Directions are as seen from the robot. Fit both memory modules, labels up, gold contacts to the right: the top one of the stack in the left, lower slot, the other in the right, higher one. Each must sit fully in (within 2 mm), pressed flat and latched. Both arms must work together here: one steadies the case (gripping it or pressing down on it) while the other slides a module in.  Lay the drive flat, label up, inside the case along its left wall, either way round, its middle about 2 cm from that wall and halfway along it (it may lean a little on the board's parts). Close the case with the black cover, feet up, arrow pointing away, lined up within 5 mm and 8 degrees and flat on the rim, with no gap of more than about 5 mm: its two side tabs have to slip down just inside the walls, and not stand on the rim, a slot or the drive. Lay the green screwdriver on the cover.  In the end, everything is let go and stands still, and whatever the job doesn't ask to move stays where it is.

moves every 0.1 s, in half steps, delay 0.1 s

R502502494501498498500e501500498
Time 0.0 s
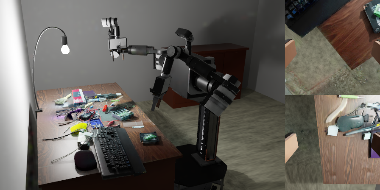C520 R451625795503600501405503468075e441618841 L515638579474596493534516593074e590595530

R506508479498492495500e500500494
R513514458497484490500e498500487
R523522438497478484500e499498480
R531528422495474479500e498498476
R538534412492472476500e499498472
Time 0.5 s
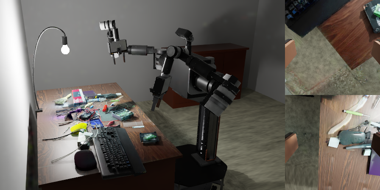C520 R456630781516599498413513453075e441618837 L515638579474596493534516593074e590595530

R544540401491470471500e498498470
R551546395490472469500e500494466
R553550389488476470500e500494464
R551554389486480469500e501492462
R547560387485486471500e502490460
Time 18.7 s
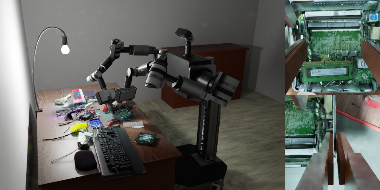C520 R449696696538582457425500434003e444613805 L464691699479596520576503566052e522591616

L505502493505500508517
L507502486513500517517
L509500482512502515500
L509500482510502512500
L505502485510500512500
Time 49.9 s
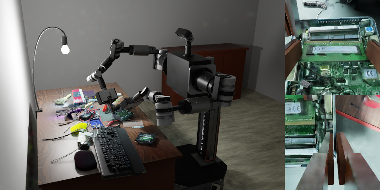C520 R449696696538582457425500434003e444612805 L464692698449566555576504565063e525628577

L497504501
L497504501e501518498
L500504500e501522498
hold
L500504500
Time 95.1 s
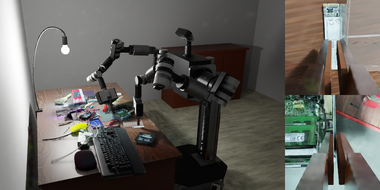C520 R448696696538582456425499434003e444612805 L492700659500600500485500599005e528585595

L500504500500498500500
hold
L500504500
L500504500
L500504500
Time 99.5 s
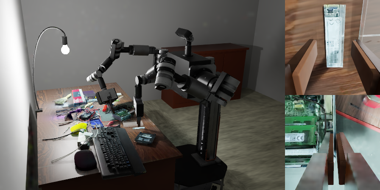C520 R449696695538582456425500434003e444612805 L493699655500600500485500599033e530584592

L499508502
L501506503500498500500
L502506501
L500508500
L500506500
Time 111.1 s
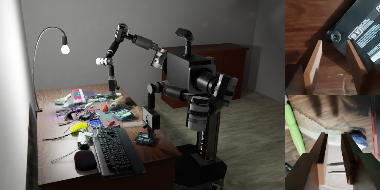C520 R443696767505600496509495400013e451585843 L510694602500600500461500592023e562614537

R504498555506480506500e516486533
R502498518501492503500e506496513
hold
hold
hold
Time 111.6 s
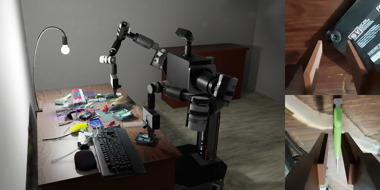C520 R443696777500600500522500403013e454582850 L510694602500600500461500592023e562614537

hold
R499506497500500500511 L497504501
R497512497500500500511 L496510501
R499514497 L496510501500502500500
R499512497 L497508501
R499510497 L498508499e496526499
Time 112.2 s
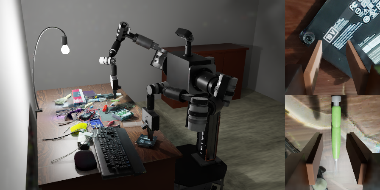C520 R443698776500600500523500403023e453583849 L510696602500600500462500592023e562616537

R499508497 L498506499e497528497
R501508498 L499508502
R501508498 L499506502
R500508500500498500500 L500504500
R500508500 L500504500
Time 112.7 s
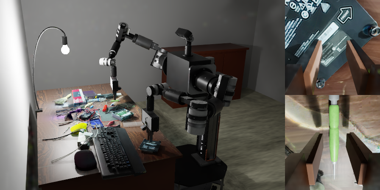C520 R443700776500600500523500403023e453584848 L509698602500600500462500593023e561619537

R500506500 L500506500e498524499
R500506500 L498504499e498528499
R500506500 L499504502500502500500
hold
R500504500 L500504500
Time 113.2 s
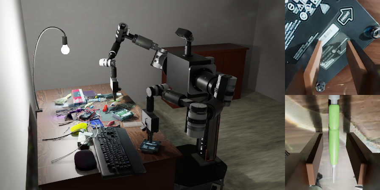C520 R443702775500600500524500403023e452585848 L509699602500600500463500593023e561623537

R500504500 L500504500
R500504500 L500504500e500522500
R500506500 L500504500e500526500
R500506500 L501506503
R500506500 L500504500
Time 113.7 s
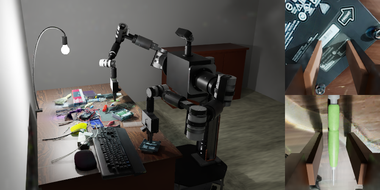C520 R443703775500600500524500403023e452585848 L509700602500600500463500593023e561626537

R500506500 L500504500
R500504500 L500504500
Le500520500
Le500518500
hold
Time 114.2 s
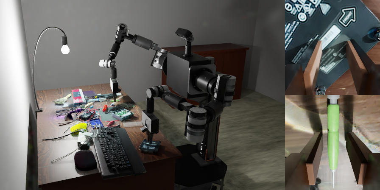C520 R443704775500600500523500403023e451586847 L509701602500600500463500593023e561629537

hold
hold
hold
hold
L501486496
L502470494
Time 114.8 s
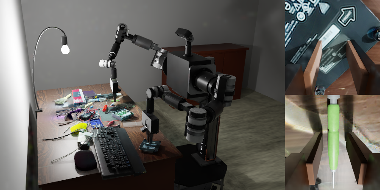C520 R443704775500600500523500403023e451586847 L509699602500600500463500593023e561628537

L502470488
L504474482
L503486491e508508495
Le501512498
hold
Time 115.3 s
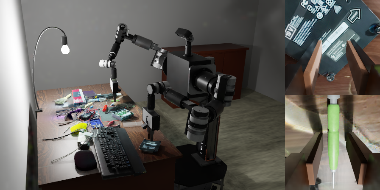C520 R443704775500600500523500403023e451586847 L510694600500600500463500593023e564626535

hold
hold
L505502474e521488489
L520504420498496499500e569464463
L534506389500494500500e600452453
L530506413e585466465
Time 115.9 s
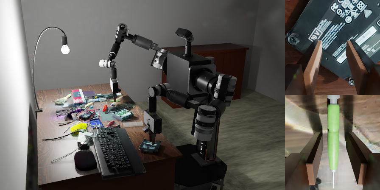C520 R443704775500600500523500403023e451586847 L514696585500600500461500592023e572623531

L514500462e536488488
L502498494
hold
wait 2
R500502500 L500504500
L502508501500498500500
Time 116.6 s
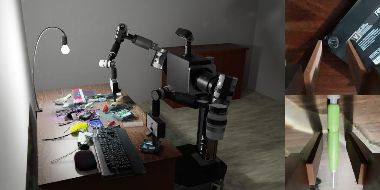C520 R443704775500600500523500403023e451586847 L516696581500600500460500592023e580620527

L502508501
L500508500
L500506500e501522498
R499502502 L500506500e501526498
L500508500
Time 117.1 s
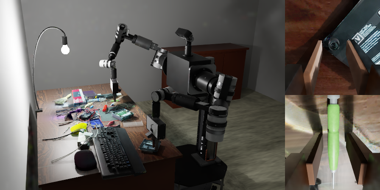C520 R443704775500600500523500403023e451586847 L516698581500600500460500592023e580622527

L500504500
L500504500
L500504500
L502504501e500520500
L500504500e500524500
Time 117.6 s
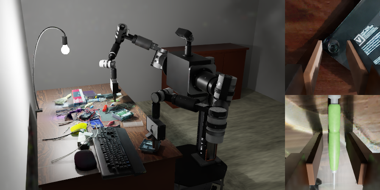C520 R443704776500600500523500403023e451586847 L516699581500600500460500592023e580624527

L499506502
R500502500 L500506500
L500506500
L502504501
L502504501e500520500
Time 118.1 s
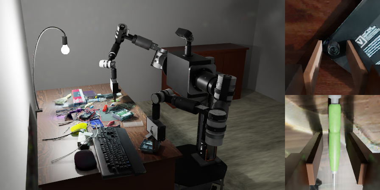C520 R443704776500600500523500403023e451586847 L516700581500600500460500592023e580628527

Le500520500
hold
hold
hold
R500500500500500500485 L498500499500500500477
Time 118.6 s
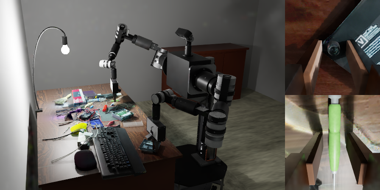C520 R443704776500600500523500403023e451586847 L516700581500600500460500592023e580630527

R500500500500500500485 L498500499500500500477
L500500500500500500490
L500500500500500500490
L500500500500500500490
R500500500500500500504
R500480500 L500484500
R500462500 L500470500
R499446497 L497456508
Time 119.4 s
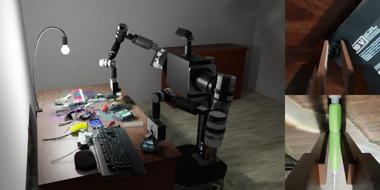C520 R443700776500600500523500403012e453584848 L516697581500600500460500591011e579628527

R499438497 L495446515
R498446499 L493454512e483492507
R498458499 L495464509e485500505
R498478499 L497482508
R498494499 L499496502
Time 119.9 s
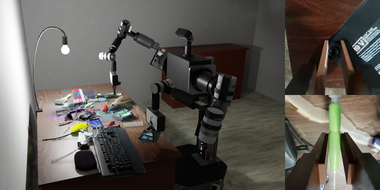C520 R443688776500600500523500403012e456579851 L515687584500600500460500592011e576625529

hold
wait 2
L496498505e493498502
L482498519503494499490e477494511
L467496539503488499490e456488520
L455494558503484499490e437480533
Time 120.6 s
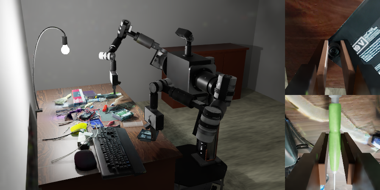C520 R442688776500600500523500403012e456579851 L511686588500600501455499589011e570623532

L447494576503482497490e422474544
L439492593503478497490e411470559
L435492608503474497490e406464572
L437492622501470496490e402460588
L439494633499468496490e401458602
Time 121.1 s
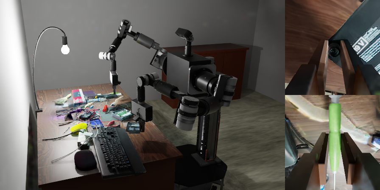C520 R442688776500600500523500403012e456579851 L495684616503600505434498575011e548615550

L444496642499468496490e407458615
L453498647497466497490e416458625
L461502650496464499490e428460633
L468506648496464501490e439464638
L476510642494466500490e452468638
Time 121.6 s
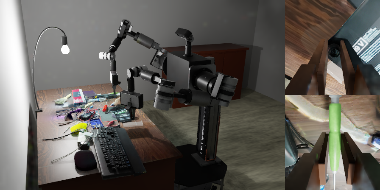C520 R442688776500600500523500403012e456579851 L482685656503600504412501547011e527605583

L485512635496468501490e465474636
L493514625495470502490e478478626
L498516610494472504490e486484614
L501516596496476505490e494490598
L502514575497482503490e499494578
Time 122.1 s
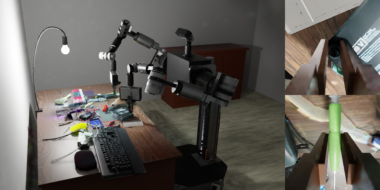C520 R442688776500600500523500403012e456579851 L480689689500600501402500519011e520599614

L502510554499488502490e500496558
L502506530499492502490e502498530
L501502509e500500513
hold
hold
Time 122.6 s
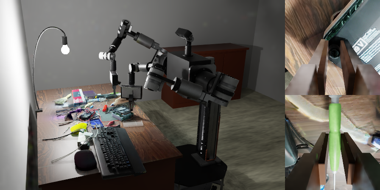C520 R442688776500600500523500403012e456579851 L480690696499600500401499513011e520598625

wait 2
L501504498500502500490
L499506497497504501490
L499506497
L500504500500504500490
L500504500
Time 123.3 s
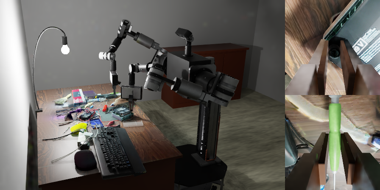C520 R442688776500600500523500403012e456579851 L480691696498600499401499515011e519599625

L500506500
L500506500
L500506500
hold
L500502500
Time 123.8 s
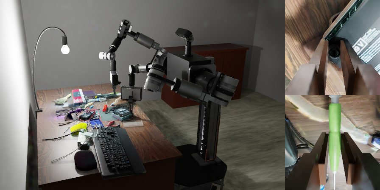C520 R442688776500600500523500403012e456579851 L480692696499600499401499516011e519600625

L499504502
L499504502
L500504500
L500504500
L500504500e502494505
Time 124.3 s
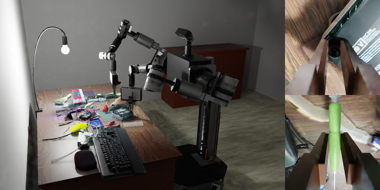C520 R442688776500600500523500403012e456579851 L480694696499600499401499516011e519600625

L500506500
L500504500
L500504500
hold
hold
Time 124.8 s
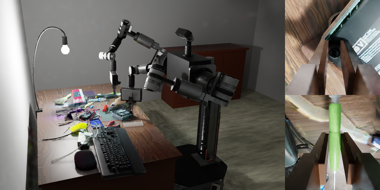C520 R442688776500600500523500403012e456579851 L479695696499600499401499516011e519599626

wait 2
L500500500500500500514
L500500500500500500513
L503484499
L503468497
L508458479
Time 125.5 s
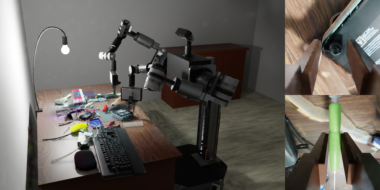C520 R442688776500600500523500403012e456579851 L480691696499600499401499516024e520597623

L515456465
L521448448
L528440434
L530438428
L530440428e537442433
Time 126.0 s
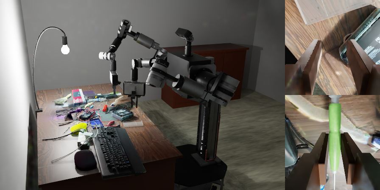C520 R442688776500600500523500403011e456579851 L486678683499600499401499516024e524588611

L525446437e539444444
L520450444
L518462457
L513472469
L505486485
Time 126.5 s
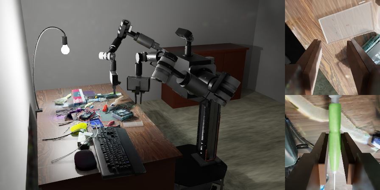C520 R442688776500600500523500403011e456579851 L493665667499600499401499516024e532577596

L501496498e506488502
Le505490504
hold
hold
hold
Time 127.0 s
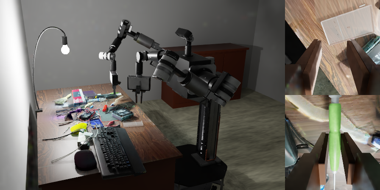C520 R442688776500600500523500403011e456579850 L493665667499600499401499516024e534576595

R499500496e499500496
R497500486502506501500e495500483
R495498473502514501500e492500469
R492498459501520503500e492500459
R490498445501524503500e490500445
R494498434501526503500e488502434
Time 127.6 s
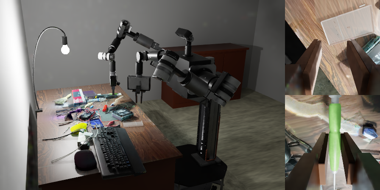C520 R440687766499600501508501400011e454579840 L493665667499600499401499516024e534576595

R498498425501530503500e489504424
R501498415501534503500e492506416
R508500407501536504500e494510411
R517504402499536504500e497514409
R522504397497536501500e502516407
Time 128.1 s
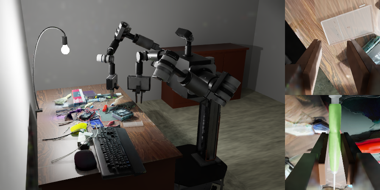C520 R441687743496600502474501404011e453581818 L493665667499600499401499516024e534576595

R531504398498536499500e506518407
R538506401498536499500e510520408
R544508403498536499500e515522412
R548508409497534497500e517522417
R550508416497530497500e518522426
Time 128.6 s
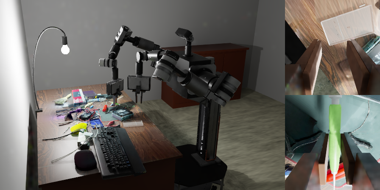C520 R452689716498600501441499419011e455586795 L493665667499600499401499516024e534576595

R547508428499528497500e520522433
R543508439499524497500e519518443
R537506450499518497500e516514455
R530504464499512497500e512512468
R518502481500508500500e506506483
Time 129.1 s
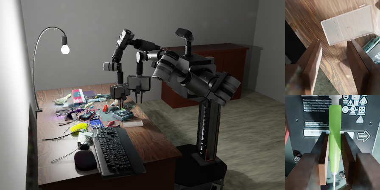C520 R462690700500600500425500433011e460590781 L493665667499600499401499516024e534576595

R506502494e503502492
hold
hold
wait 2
R499508502
R499514502
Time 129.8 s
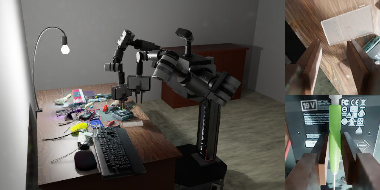C520 R463691699500600500424500434011e460591779 L493665667499600499401499516024e534576595

R499516502
R499516504
R499512502
R500506500e490518503
R500504500e490518505
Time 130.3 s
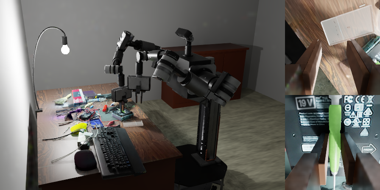C520 R463694700500600500424500434011e459593779 L493665667499600499401499516024e534576595

R503506499
hold
hold
R500500500500500500514
R500500500500500500513
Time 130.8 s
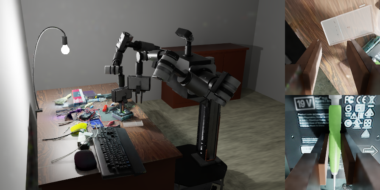C520 R463695700500600500424500435020e458595780 L493665667499600499401499516024e534576595

hold
hold
R499482502e495502509
R499466504e495494513
R491456518
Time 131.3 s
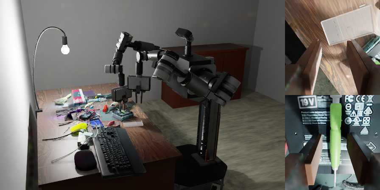C520 R463691700500600500424500435024e457594783 L493665667499600499401499516024e534576595

R485448535
R480438550
R475430563
R476434559
R478440554
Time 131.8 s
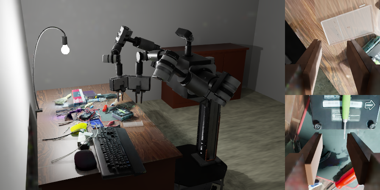C520 R458675714500600500424500435024e456585795 L493665667499600499401499516024e534576595

R483454541
R487466529
R495482515
R499494502
hold
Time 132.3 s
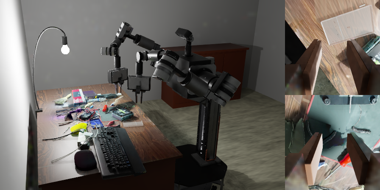C520 R455668721500600500424500435024e456580804 L493665667499600499401499516024e534576595

hold
hold
hold
hold
hold
